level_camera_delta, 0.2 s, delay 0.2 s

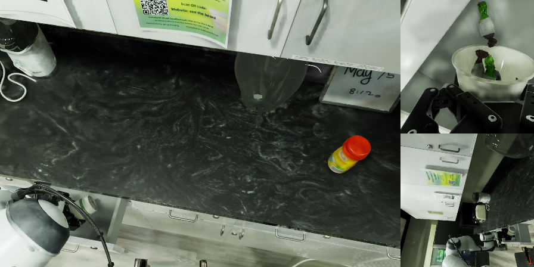R -435 1133 227, 34 94 8, -49 10 87, 77. Camera 1026, 1 90 44, 100 -1 0

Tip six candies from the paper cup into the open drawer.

R500500500500500500499
